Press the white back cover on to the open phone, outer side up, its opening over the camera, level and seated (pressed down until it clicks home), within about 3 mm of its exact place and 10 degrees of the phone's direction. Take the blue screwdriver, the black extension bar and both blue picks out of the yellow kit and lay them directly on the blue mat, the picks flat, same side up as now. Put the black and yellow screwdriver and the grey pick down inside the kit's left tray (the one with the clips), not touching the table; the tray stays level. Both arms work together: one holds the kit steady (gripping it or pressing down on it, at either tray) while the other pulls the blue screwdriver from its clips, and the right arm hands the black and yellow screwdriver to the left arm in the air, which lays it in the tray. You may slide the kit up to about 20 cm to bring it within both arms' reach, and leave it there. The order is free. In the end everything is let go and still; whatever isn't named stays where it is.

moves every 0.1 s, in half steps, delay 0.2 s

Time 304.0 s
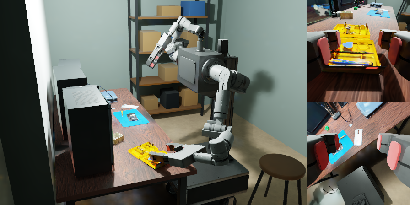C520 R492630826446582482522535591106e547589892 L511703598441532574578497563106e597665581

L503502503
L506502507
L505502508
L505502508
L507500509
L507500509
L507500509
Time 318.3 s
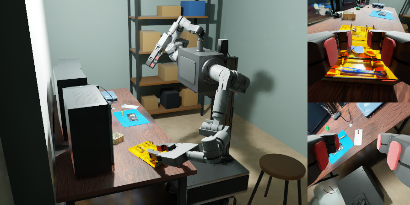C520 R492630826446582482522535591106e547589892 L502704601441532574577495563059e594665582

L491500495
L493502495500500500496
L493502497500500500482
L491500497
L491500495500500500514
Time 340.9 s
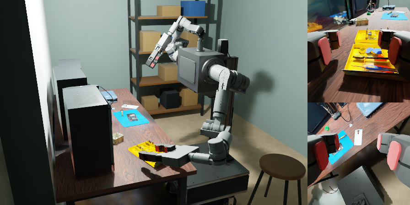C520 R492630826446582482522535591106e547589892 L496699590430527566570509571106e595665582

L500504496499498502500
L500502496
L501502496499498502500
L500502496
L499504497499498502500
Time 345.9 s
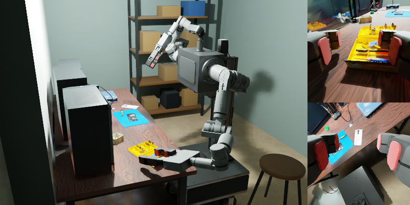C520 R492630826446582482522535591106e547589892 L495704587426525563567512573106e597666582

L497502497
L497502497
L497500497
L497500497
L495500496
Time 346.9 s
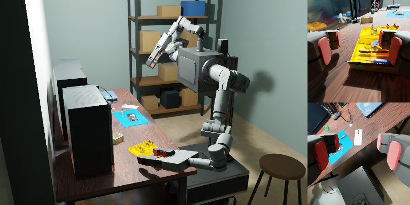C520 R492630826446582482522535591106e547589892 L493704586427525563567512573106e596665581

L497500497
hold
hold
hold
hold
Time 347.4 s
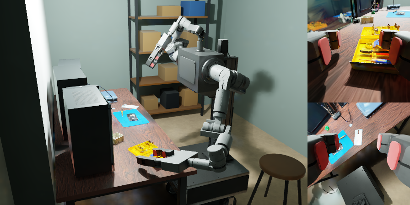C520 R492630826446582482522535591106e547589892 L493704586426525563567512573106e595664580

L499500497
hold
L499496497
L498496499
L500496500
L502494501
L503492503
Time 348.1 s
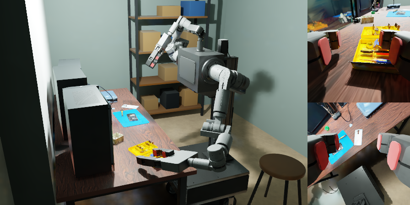C520 R492630826446582482522535591106e547589892 L493703585426525563567512573106e595664580

L505496510503502499500
L506500517504502500500
L505500515504502500500
L506500513
L506500513503504499500
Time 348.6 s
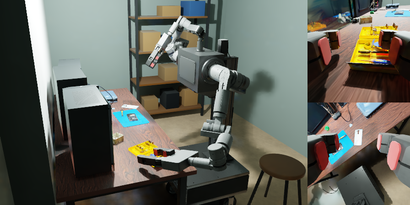C520 R492630826446582482522535591106e547589892 L494703587427525564568512573106e596665581

L506500513
L504500508
L503500510504502501500
L503500510
L504500508503502499500
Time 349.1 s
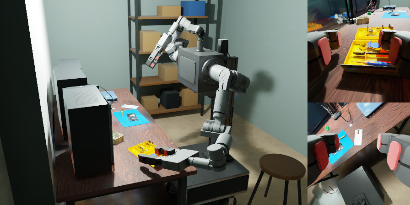C520 R492630826446582482522535591106e547589892 L495703590429524566570510571106e596665581

L504498508
L502498507
L502500507
L502500505503502499500
L502500505e496494494
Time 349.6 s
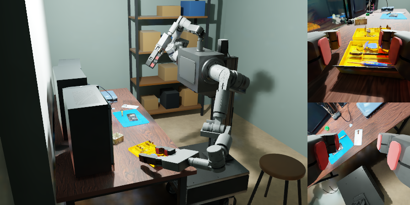C520 R492630826446582482522535591106e547589892 L496704592430524567570510570106e596665581

L500500506
L500498504
L502498505
L502500505502502501500
L500500504e498494493
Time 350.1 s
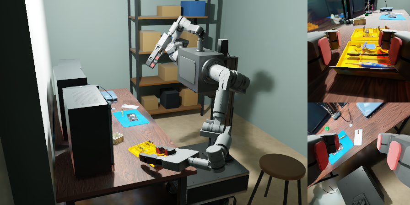C520 R492630826446582482522535591106e547589892 L496704593430523568571509570106e595665582

L500498504
L501498503
L500498504503502499500
L500500504
L499500502
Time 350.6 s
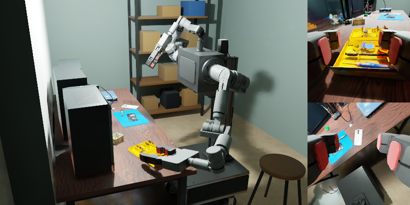C520 R492630826446582482522535591106e547589892 L497704595431523569572508569106e595665582

L500502500
hold
hold
hold
hold
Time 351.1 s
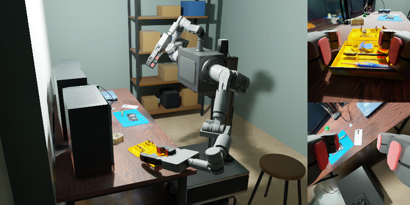C520 R492630826446582482522535591106e547589892 L497705595432522570572507569106e595665581

L502498501
L505496504
L507498505
L507500505
L503500503
hold
L499500502500500500460
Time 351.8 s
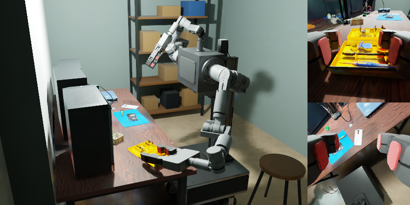C520 R492630826446582482522535591106e547589892 L498704596432523570572508568106e596666582

L499500504500500500460
L497502507500500500460
L495504507500500500460
L496504505500500500481
L496502505
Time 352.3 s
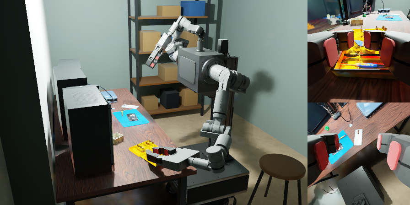C520 R492630826446582482522535591106e547589892 L498704597432522570573508568016e596666583

L497500503
hold
hold
hold
L500498500
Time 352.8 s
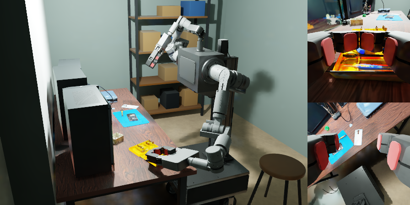C520 R492630826446582482522535591106e547589892 L497705598432522570573508568002e596667584

L500496500
L501488498
L501480498
L501470498
L503464497
L503462497
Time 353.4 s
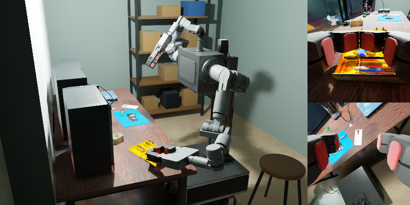C520 R492630826446582482522535591106e547589892 L497703597432523570572508568002e595667584

L503462497
L501478498
L500496500
hold
hold
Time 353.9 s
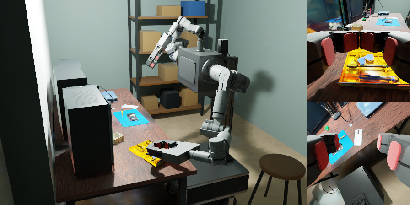C520 R492630826446582482522535591106e547589892 L498694597432523570572508568002e595667584

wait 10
L500500500500500500514
L500498500500500500505
hold
hold
hold
hold
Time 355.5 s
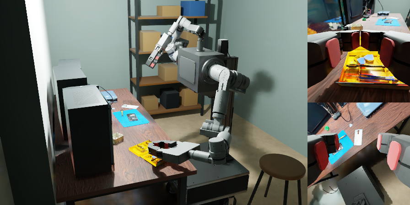C520 R492630826446582482522535591106e547589892 L498694597432523570573508568003e595667584

hold
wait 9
L500500500500500500524
L500500500500500500524
hold
L500500500500500500510
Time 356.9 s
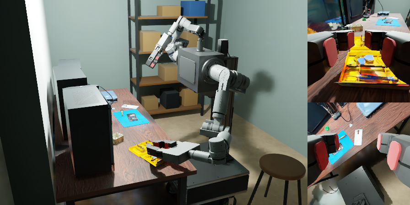C520 R492630826446582482522535591106e547589892 L498694597432523570573508568022e595667584

L500500500500500500516
hold
hold
hold
L500500500500500500513
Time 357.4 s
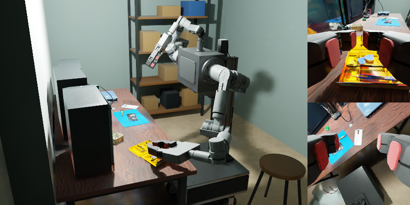C520 R492630826446582482522535591106e547589892 L498694597432523570572508568018e595667584

L500500500500500500506
hold
hold
L500500500500500500511
L500500500500500500509
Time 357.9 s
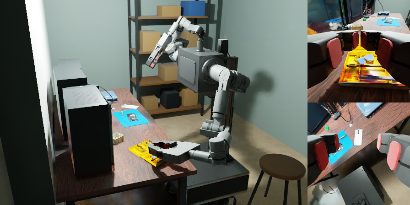C520 R492630826446582482522535591106e547589892 L498694596432523570572508569014e595667584

hold
hold
L500500500500500500506
L500500500500500500516
hold
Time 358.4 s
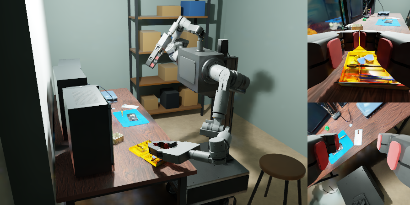C520 R492630826446582482522535591106e547589892 L498694596432523570572508569011e595667584

hold
L500500500500500500505
L500500500500500500515
hold
hold
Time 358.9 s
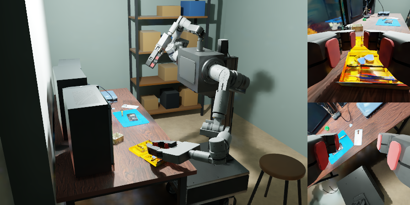C520 R492630826446582482522535591106e547589892 L498694596432523569572508569031e595667584

hold
L500500500500500500508
L500500500500500500515
hold
hold
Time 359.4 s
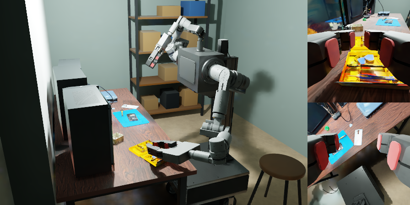C520 R492630826446582482522535591106e547589892 L498694596432523569572508569032e595667584

L500500500500500500505
L500500500500500500513
L500500500500500500510
hold
hold
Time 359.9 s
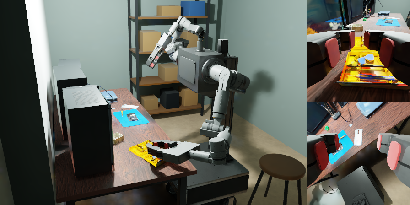C520 R492630826446582482522535591106e547589892 L498694596432523569572508569032e595667584

L500500500500500500509
L498500499500500500513
hold
hold
hold
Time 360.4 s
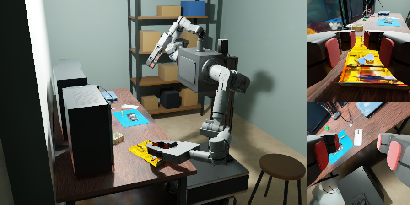C520 R492630826446582482522535591106e547589892 L498694596432523569572508569028e595667584

L500500500500500500513
L500500500500500500506
hold
hold
L500500500500500500512
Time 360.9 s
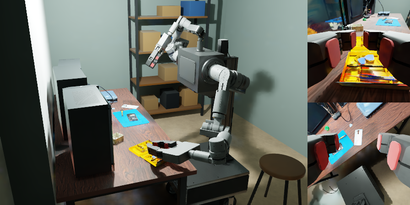C520 R492630826446582482522535591106e547589892 L498694596432523569572508569021e595667584

L500500500500500500509
hold
hold
L500500500500500500510
L500500500500500500514
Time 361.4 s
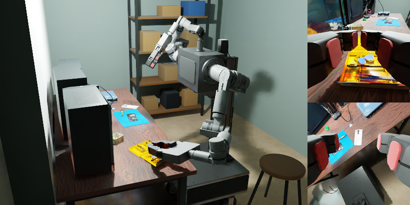C520 R492630826446582482522535591106e547589892 L498694596432523569572508569015e595667584

hold
hold
L502500501500500500508
L500500500500500500517
hold
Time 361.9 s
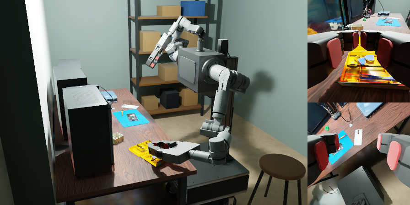C520 R492630826446582482522535591106e547589892 L498694596432523569572508569024e595667584

hold
L500500500500500500507
L500500500500500500512
hold
hold
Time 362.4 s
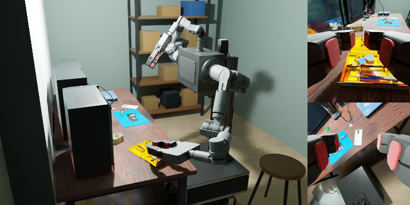C520 R492630826446582482522535591106e547589892 L498694596432523569572508569033e595667584

L500500500500500500507
L500500500500500500516
hold
hold
L500500500500500500506
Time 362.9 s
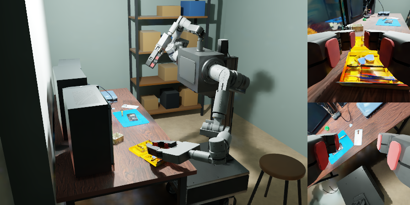C520 R492630826446582482522535591106e547589892 L498694596432523569572508569033e595667584

L500500500500500500515
hold
hold
L500500500500500500508
L500500500500500500513
